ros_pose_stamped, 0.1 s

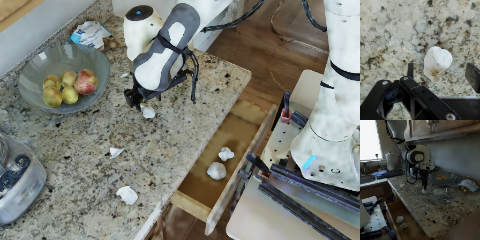R 508 74 64, -1 -1 -100, 43 90 -1, 70. Camera 83 660 946, 28 -52 -80, -88 -47 0
pose: {position: {x: 0.5077, y: 0.0745, z: 0.0640}, orientation: {x: -0.221, y: -0.975, z: 0.006, w: 0.004}}
gripper: {position: 0.0701}

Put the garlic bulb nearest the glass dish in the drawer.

pose: {position: {x: 0.5153, y: 0.0730, z: 0.0209}, orientation: {x: -0.224, y: -0.975, z: 0.002, w: 0.001}}
gripper: {position: 0.0702}
